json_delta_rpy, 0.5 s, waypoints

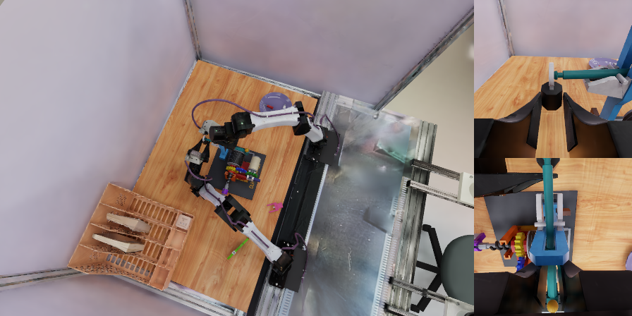R 396 -85 184, 38 0 -92, 3 -100 1, 14. L 509 -80 137, 2 -96 28, -100 -2 2, 26. Camera 214 303 1349, 10 -28 -95, -94 -34 0

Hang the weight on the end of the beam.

{"right": {"position": {"x": -0.3, "y": 0.5, "z": -0.1}, "rotation": {"roll": 0.2, "pitch": 0.1, "yaw": 0.1}, "grip": 0.00}, "left": {"position": {"x": -6.1, "y": 0.4, "z": -0.5}, "rotation": {"roll": 0.1, "pitch": 0.2, "yaw": 0.0}, "grip": 0.00}}
